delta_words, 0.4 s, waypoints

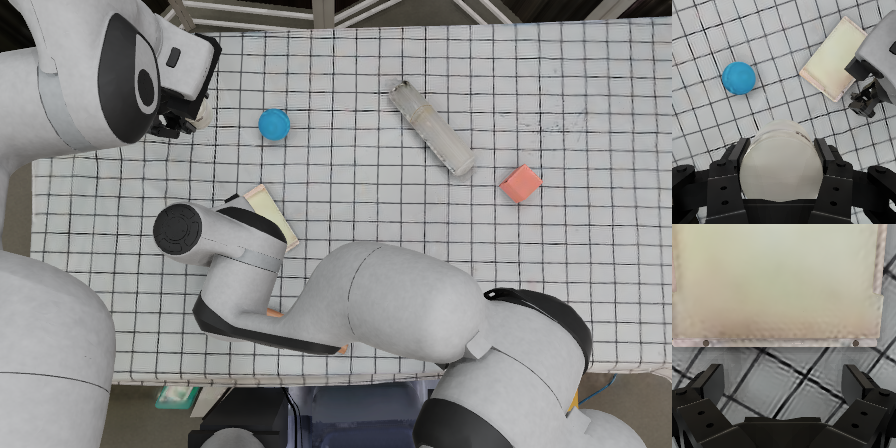R -207 983 55, 1 100 -2, 54 -2 -84, 82. L -206 695 237, 10 99 -4, -32 -1 -95, 44. Camera 1004, 0 99 10, 100 0 0

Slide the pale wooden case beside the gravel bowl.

R left 3 up 4 away 4 tipaway 1 open 1 L right 2 down 1 tipaway 0 close 40
